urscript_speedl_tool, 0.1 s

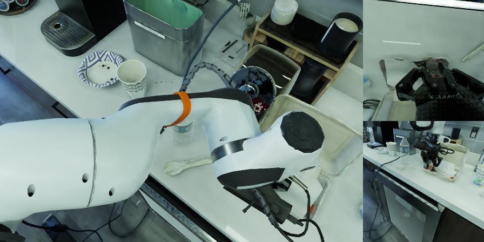R 193 711 191, 4 100 6, -82 0 57, 43. Camera 752, 0 89 45, 100 1 0

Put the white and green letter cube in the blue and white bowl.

speedl(in_tool([0.000, 0.000, -0.004, 0.00, -0.02, 0.00]), a=5)
rq_move(141)
